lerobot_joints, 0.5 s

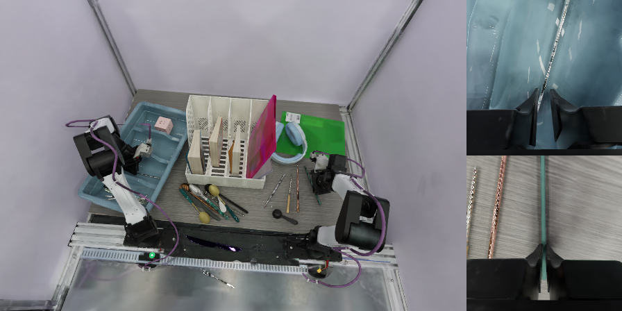R joints -12 79 33 -21 -10 -24, 247 -341 17, 41 9 -91, 25 -97 2, 6. L joints 30 122 86 -79 18 114, 274 440 27, -20 -48 -85, -95 -11 28, 17. Camera -185 -2 978, 51 2 -86, 7 -100 2
{"right_j1.pos": -11.6, "right_j2.pos": 79.0, "right_j3.pos": 33.1, "right_j4.pos": -21.0, "right_j5.pos": -9.7, "right_j6.pos": -24.2, "right_grip.pos": 6, "left_j1.pos": 30.5, "left_j2.pos": 122.5, "left_j3.pos": 86.5, "left_j4.pos": -79.1, "left_j5.pos": 18.2, "left_j6.pos": 114.2, "left_grip.pos": 18}

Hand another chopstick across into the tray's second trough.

{"right_j1.pos": -9.5, "right_j2.pos": 72.8, "right_j3.pos": 41.0, "right_j4.pos": -37.1, "right_j5.pos": -10.3, "right_j6.pos": -23.4, "right_grip.pos": 0, "left_j1.pos": 31.7, "left_j2.pos": 111.9, "left_j3.pos": 87.0, "left_j4.pos": -83.6, "left_j5.pos": 21.0, "left_j6.pos": 113.5, "left_grip.pos": 18}
